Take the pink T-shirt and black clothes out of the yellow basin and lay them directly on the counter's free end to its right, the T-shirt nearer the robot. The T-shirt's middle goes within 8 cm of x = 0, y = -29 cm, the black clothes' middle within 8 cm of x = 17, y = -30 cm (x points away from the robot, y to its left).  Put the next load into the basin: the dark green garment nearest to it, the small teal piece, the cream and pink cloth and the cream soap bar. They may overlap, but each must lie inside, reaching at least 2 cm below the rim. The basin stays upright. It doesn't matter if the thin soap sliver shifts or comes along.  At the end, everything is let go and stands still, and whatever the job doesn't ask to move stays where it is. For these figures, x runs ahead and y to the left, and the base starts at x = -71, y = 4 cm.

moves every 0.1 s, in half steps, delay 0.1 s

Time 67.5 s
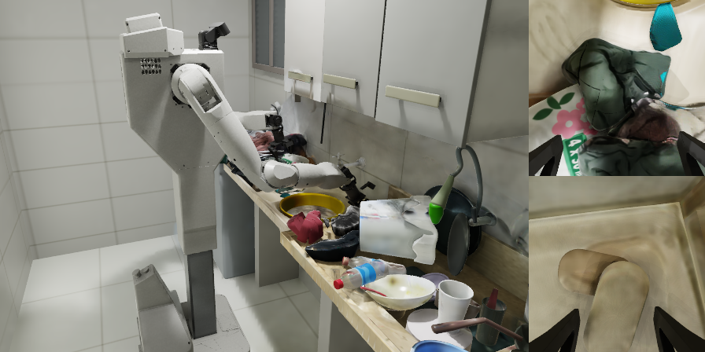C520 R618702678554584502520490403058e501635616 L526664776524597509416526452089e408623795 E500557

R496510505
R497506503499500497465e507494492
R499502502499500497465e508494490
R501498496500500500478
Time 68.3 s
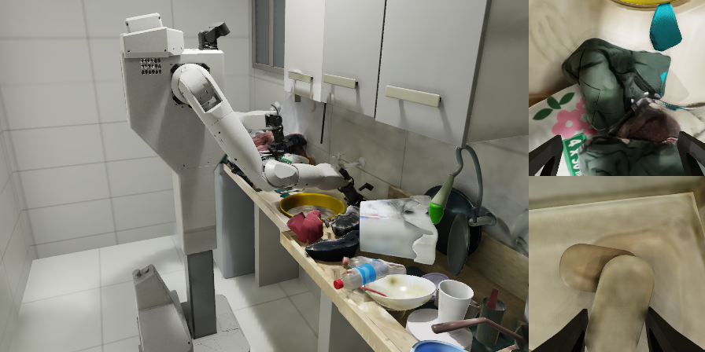C520 R617704679555584501519489403045e501635616 L526664776524597509416526452089e408623795 E500557

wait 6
R501496498
hold
R502496501
R502496501
hold
R487476499
R475452499
R468448509503490499490
R466460515503484497490
R464472520505478493490
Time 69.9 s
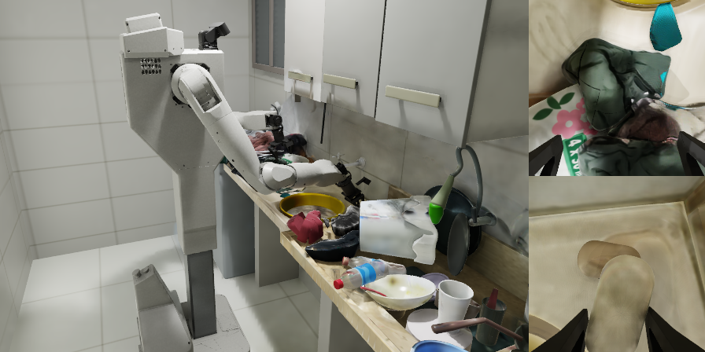C520 R612695681556583506524490403045e499636610 L526664776524597509416526452089e408623795 E500557

R461478528506472491490e502486434
R467484523503474493490e511480440
R484480509503482493490
R502476501502492494490
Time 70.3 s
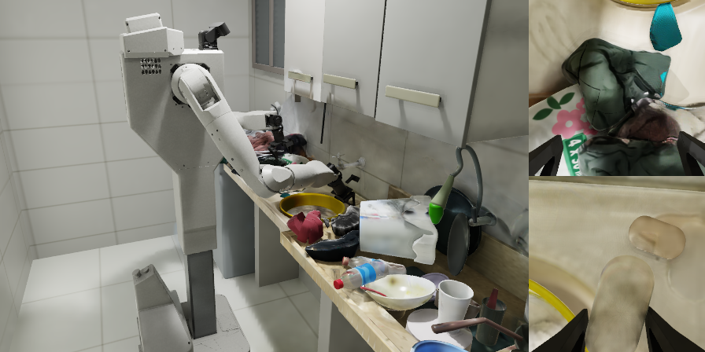C520 R603696687556581518540492409045e498635601 L526664776524597509416526452089e408623795 E500557

R506480500
R504488501
R504490501
R501490503
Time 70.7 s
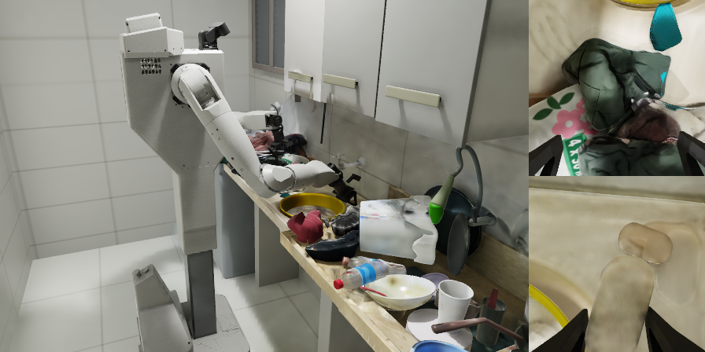C520 R604694685557580518541492409044e498634599 L526664776524597509416526452089e408623795 E500557

R501490503
R501492503
R501494503
R502494501
R500496500
hold
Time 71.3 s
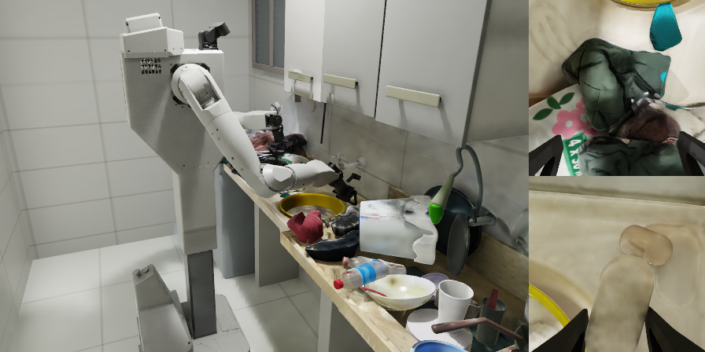C520 R605693685557580518541492409044e497635598 L526664776524597509416526452089e408623795 E500557

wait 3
R470504512501500498490
R440508526503498497490
R408516541506496496490
R386534543507496498490
R384540549507494498490
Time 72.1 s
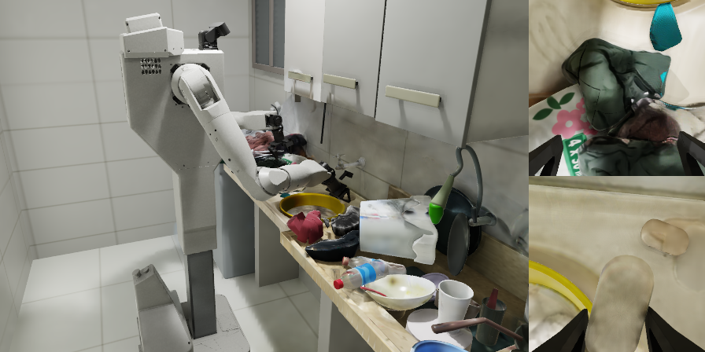C520 R592694692561576522542493409044e492638597 L526664776524597509416526452089e408623795 E500557

R392540550507494498490e450522495
R424560551503496503490
R448576555501496509490
R486586557500496511490
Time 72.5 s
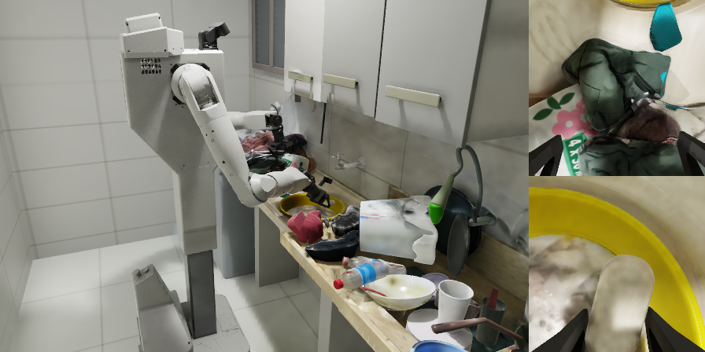C520 R574708702558578526546495411044e484642600 L526664776524597509416526452089e408623795 E500557

R509588553498496510490
R519576538496498509490
R516562530499498508490
R509556521500498506490
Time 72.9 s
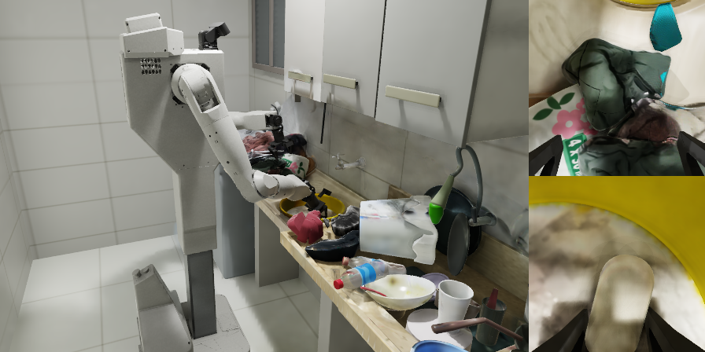C520 R575724710551582527549498413044e486643613 L526664776524597509416526452089e408623795 E500557

R508558512498500506490
R502560505498500506490
R500556506500500506490
R500530504500500504515
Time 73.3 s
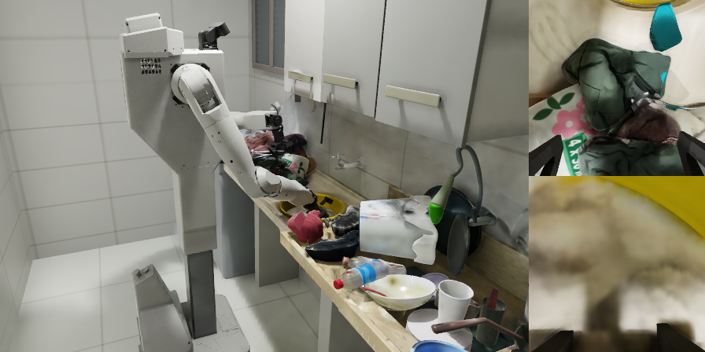C520 R576737710547584526549499413044e488643620 L526664776524597509416526452089e408623795 E500557

R502504505502500501515
R502492505501500498513
R502494501
hold
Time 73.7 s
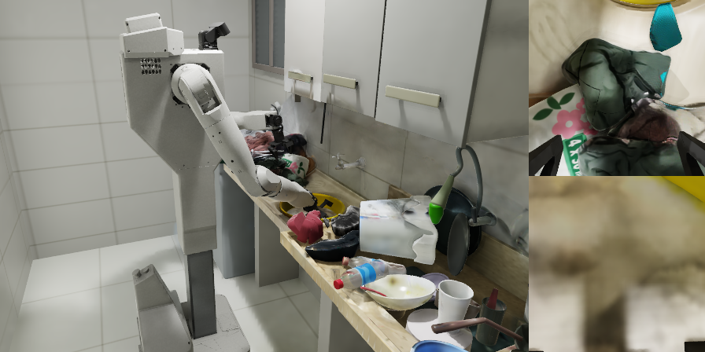C520 R576738711547584526549500413058e488643622 L526664776524597509416526452089e408623795 E500557

hold
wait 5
R488468497503500497500 L501528486492494499482
R475436492505500493500 L503560471483490500482
R467410487508498490500 L497600447474488505492
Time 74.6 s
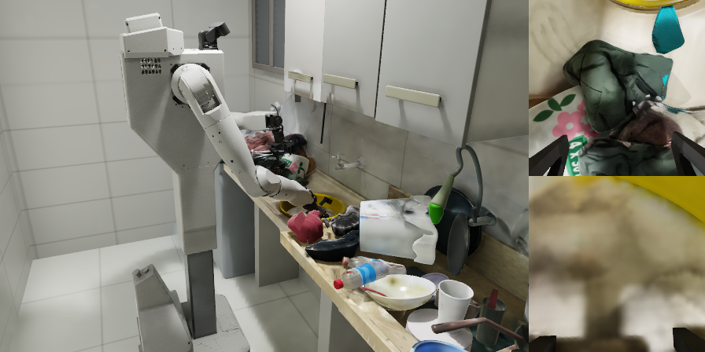C520 R575729714551581529550500413058e486643617 L528668776526596506418525448070e408626791 E500557

R458414466506500491500 L495616436472486506500e493572409
R454414454506500490500 L498614435470484505500e495574399
R457410451508500486500 L499614433468484505500
R459410445509500482500 L498598441474488505500
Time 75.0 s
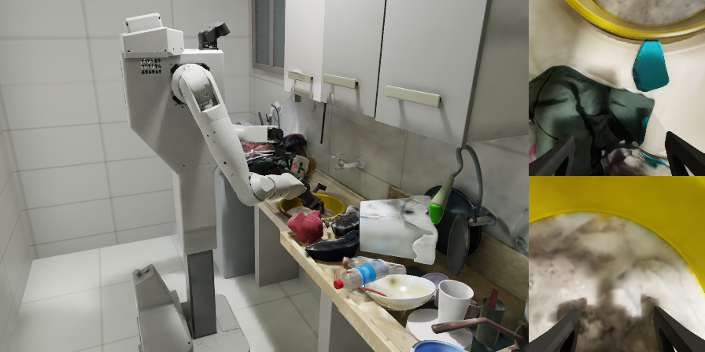C520 R567710708558575533550500413058e481644600 L528689765523597490424512436070e407637777 E500557

R462414440507502481500 L497576454480490503500
R457422429506502481500 L501536477489494500500e501522453
R452428427508500480500 L500510489e501512470
R440440423506496485500e445474401 L500500494
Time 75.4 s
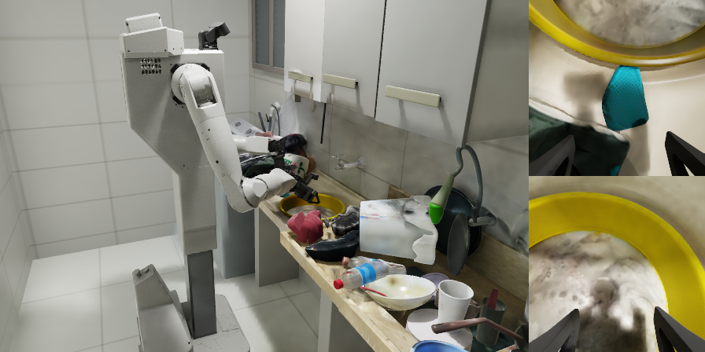C520 R560693697568563537549499413058e474641581 L527700760522596483427504432070e407643767 E500557

R432452417501494492500e443468400 L501498496
R418462418500494496500 L502496501
R411470420501492496500 L500496500
R416474419501492496500 L500496500e502506479
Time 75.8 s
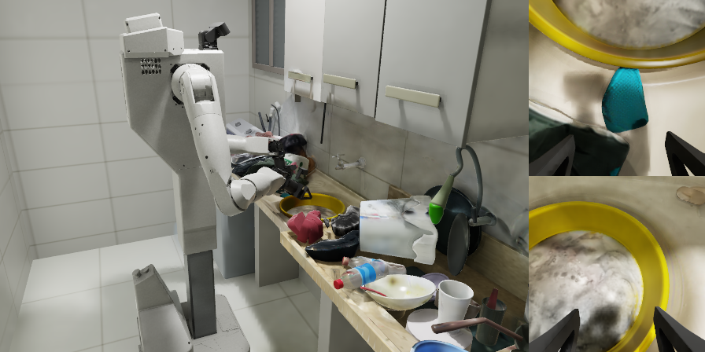C520 R546683683570558541552498415058e465634562 L527700759522596482427504432070e407644766 E500557

R419472416500492496500 Le503508475
R422470420500492496500e457428408 L501498492
R419472423500492496500e457424412 L494504489
R428478433500494496500e467428427
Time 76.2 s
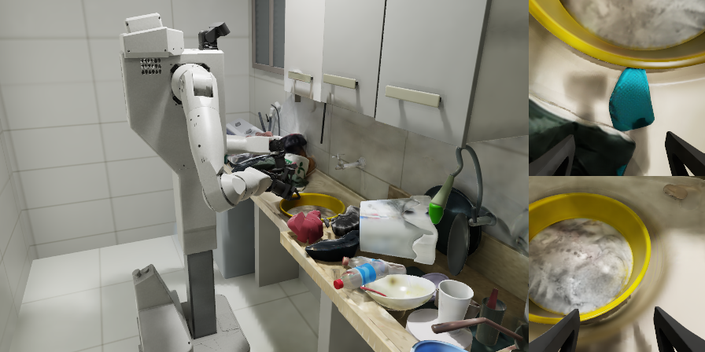C520 R533677667571554544555496417058e458622545 L528700760523596483427505432070e407645764 E500557

R432482445501494498500e478432437 L500496504
R461494467 L502494501e503506482
R489498485 L502496501e503504482
R503494497 L501498496
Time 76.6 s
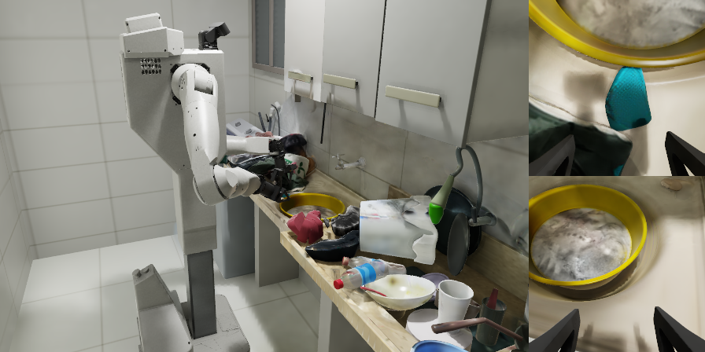C520 R523675660570554547558496419058e454613536 L528699760523596483427505432070e407645763 E500557

R502496501
L499496504
L499496504
hold
R502496501
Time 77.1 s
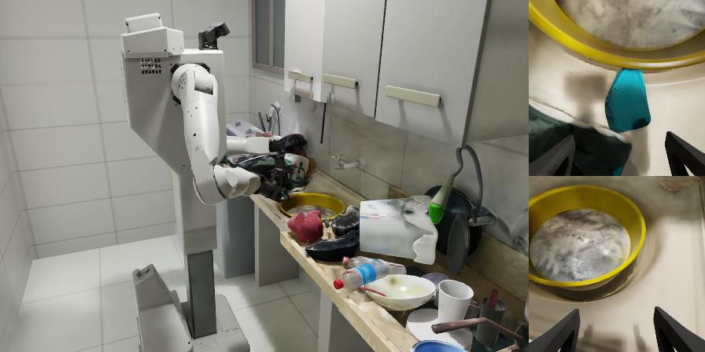C520 R523675660570554547558496418058e454613536 L528700759523596482427505432070e407646761 E500557

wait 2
L506524491500494500500
L511550483498488499500
L507562477497492501500
L500558478
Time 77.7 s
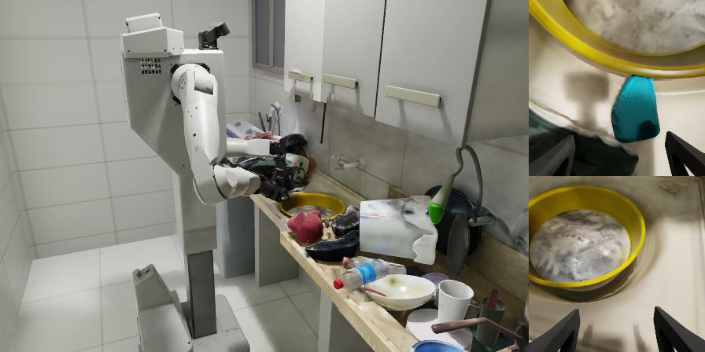C520 R523675660570554547558496418058e454613536 L530706758525595484430506428070e409647757 E500557

L501540492
L502526501e508504475
L502510501500500500460e504504480
L501502498500498500460
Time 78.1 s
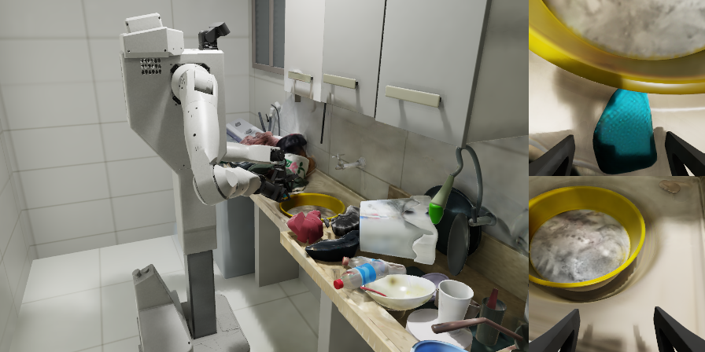C520 R523675660570554547558496418058e454613536 L530712757524596483430505429056e410649753 E500557

L498500499500500500460
L498500499500500500464
L496502500499500502479
L496504499
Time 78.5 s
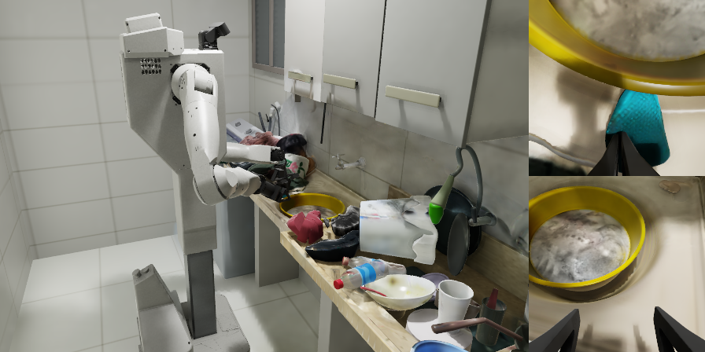C520 R523675660570554547558496418058e454613536 L530711757525595483430506429000e410649752 E500557

L496504500
L498500499
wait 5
L498490499500498500540
L496482499497498501540
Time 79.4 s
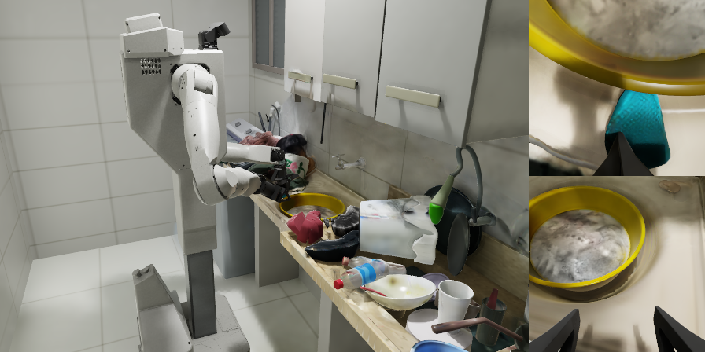C520 R523675660570554547558496418058e454613536 L530712757524595483430505429009e410649752 E500557

L491482496495496502540
L486486497492494503540
L494488500495496502531
L500490506500498500515e499500491
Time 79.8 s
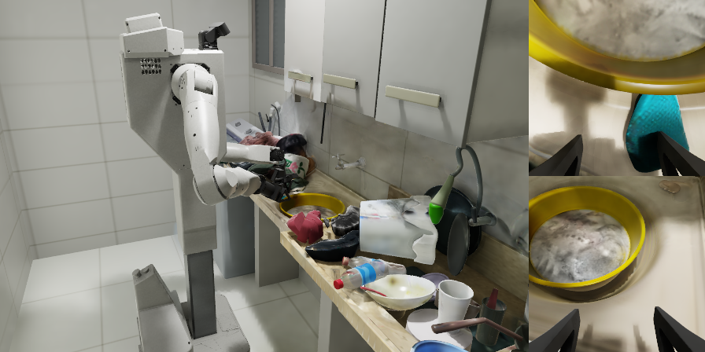C520 R523675660570554547558496418058e454613536 L527712755521595479432499427070e409649752 E500557

L506488507e501500492
L507488505
L506490500
L506490500
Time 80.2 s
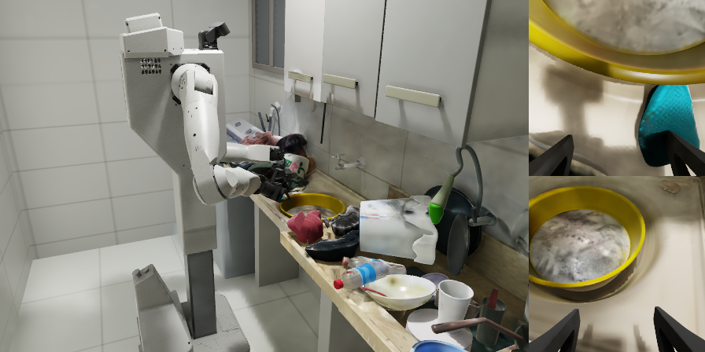C520 R523675660570554547558496418058e454613536 L527711756521596480432499426072e409650751 E500557

L504490500
L504492500
L502494501
hold
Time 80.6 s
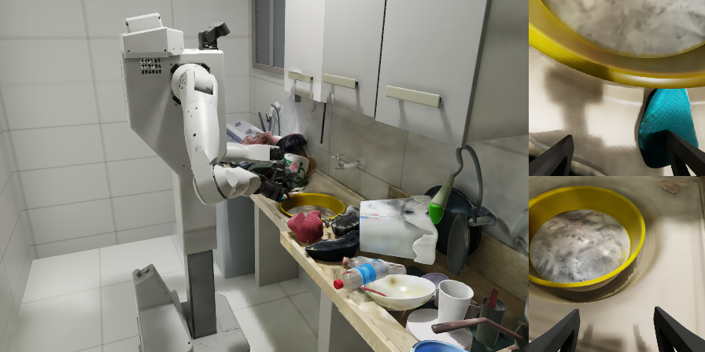C520 R523675660570554547558496418058e454613536 L527710756521596480432500427072e407650750 E500557

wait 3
L484492487499498497505
L468486472497496497505
L461496467492488493500
L467508474487480489500
L474510474485480488500e457516423
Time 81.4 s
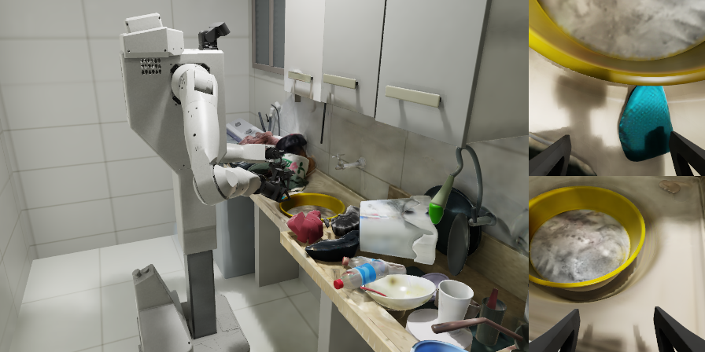C520 R523675660570554547558496418058e454613536 L523708753530593479439502421076e401652745 E500557

L477510471487484490500e467512425
L491504473491492494500
L498500484
L500498496
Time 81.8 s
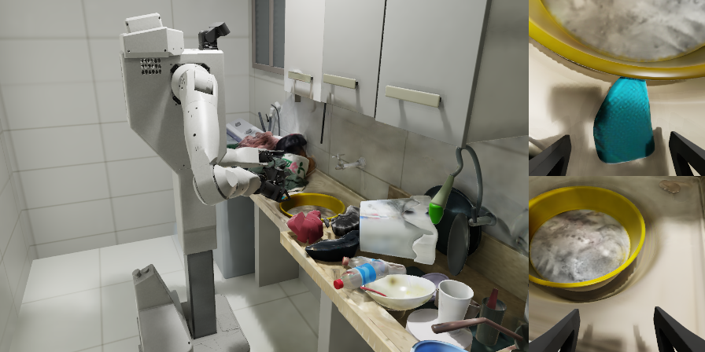C520 R523675660570554547558496418058e454613536 L519711749535591476445499417076e396654736 E500557

L504494501
L503494503
L504494501
L501494503
L501496503
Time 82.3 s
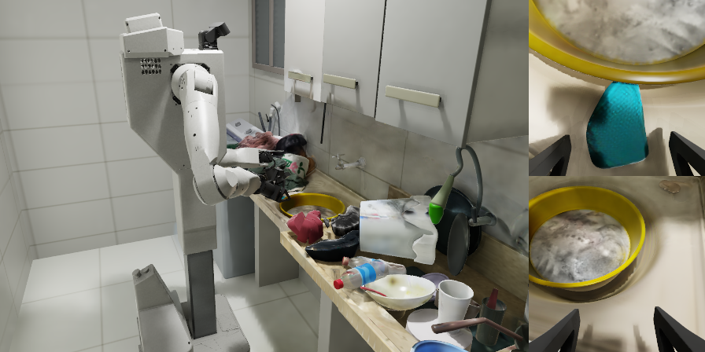C520 R523675660570554547558496418058e454613536 L520711749535590476445499417076e396654735 E500557

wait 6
L500504500500496500500
L502510501500494500500
L503512499500492500500
L500516494500492500500
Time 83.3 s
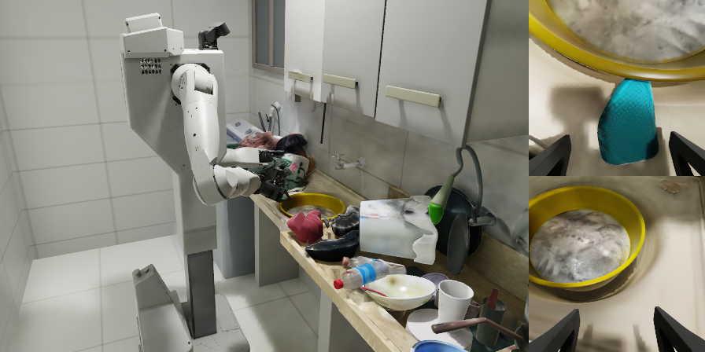C520 R523675660570554547558496418058e454613536 L520711751537590478447501415076e396654734 E500557

L499514491500494500500e507502460
L497514490e508502464
L497518486
L494520487
